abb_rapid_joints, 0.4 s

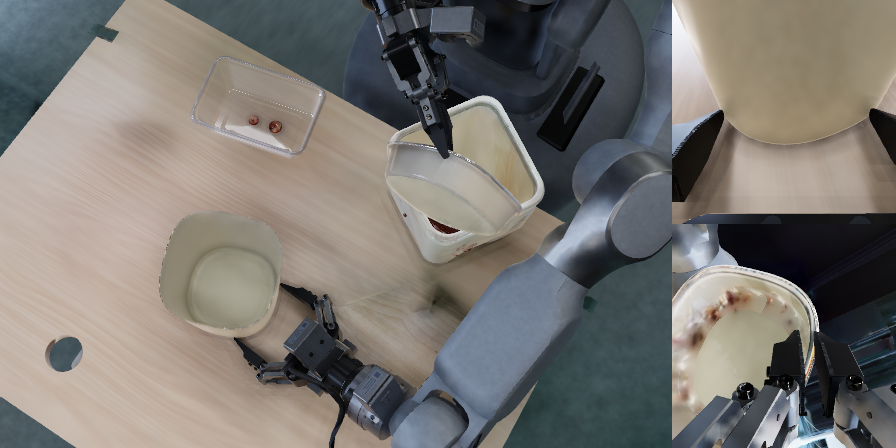R joints -133 -50 71 142 38 -20 52, 378 79 316, 65 75 -13, 46 -25 85, 10. L joints 5 -83 30 -16 -38 -27 82, 580 -46 10, -11 -94 -31, -99 12 0, 94. Camera 723 165 1103, -26 -17 -95, -53 85 0
T_ROB_R: MoveAbsJ [-132.5,-50.0,71.5,141.7,38.1,-20.2,51.6], vmax, fine, tool0;
T_ROB_R: g_MoveTo 10.5;
T_ROB_L: MoveAbsJ [5.1,-82.8,30.1,-15.6,-38.1,-26.5,81.6], vmax, fine, tool0;
T_ROB_L: g_MoveTo 94.2;

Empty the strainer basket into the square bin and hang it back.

T_ROB_R: MoveAbsJ [-124.3,-45.7,85.8,135.7,72.1,-17.9,30.7], vmax, fine, tool0;
T_ROB_R: g_MoveTo 0.0;
T_ROB_L: g_MoveTo 91.9;
